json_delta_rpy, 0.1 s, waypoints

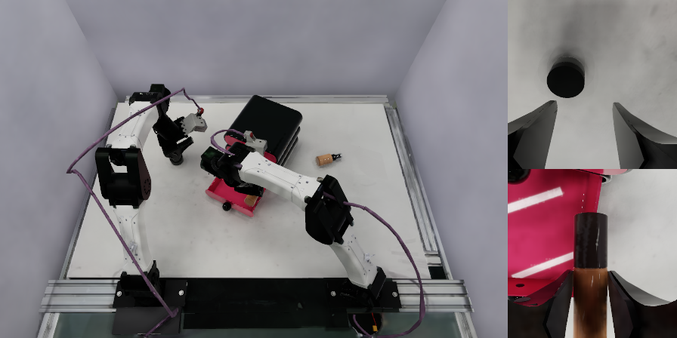R 292 4 116, 45 -34 -83, -32 -93 20, 32. L 447 276 95, 9 -29 -95, -93 -36 2, 58. Camera -147 7 965, 51 0 -86, 0 -100 0

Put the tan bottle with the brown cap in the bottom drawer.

{"right": {"position": {"x": 9.5, "y": -4.8, "z": 8.3}, "rotation": {"roll": -5.1, "pitch": -6.6, "yaw": -2.9}, "grip": 0.00}, "left": {"position": {"x": 14.1, "y": 8.7, "z": -7.3}, "rotation": {"roll": -3.0, "pitch": -2.0, "yaw": -3.3}, "grip": 0.66}}
